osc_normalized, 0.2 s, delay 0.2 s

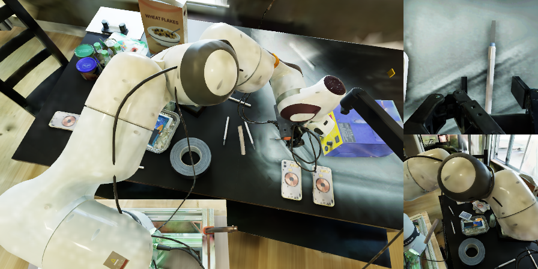R 372 -576 10, 0 0 -100, 100 4 0, 58. Camera -10 -188 809, 44 -3 -90, 0 -100 4

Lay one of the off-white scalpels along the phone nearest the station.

[-0.002, -0.004, 0.001, 0.000, 0.000, 0.000, 1.00]
